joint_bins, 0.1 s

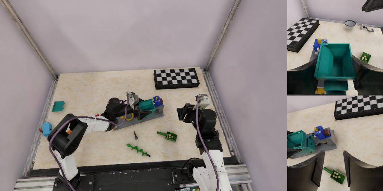R joints -4 37 32 -11 -14 13, 282 -272 229, 94 20 -29, 10 -95 -30, 46. L joints -38 110 56 54 37 1, 339 -93 177, 25 -97 -1, -97 -25 1, 66. Camera -131 -43 983, 56 -3 -83, -6 -100 0

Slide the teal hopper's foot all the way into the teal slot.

128 128 128 128 128 128 132 129 129 128 129 129 128 70
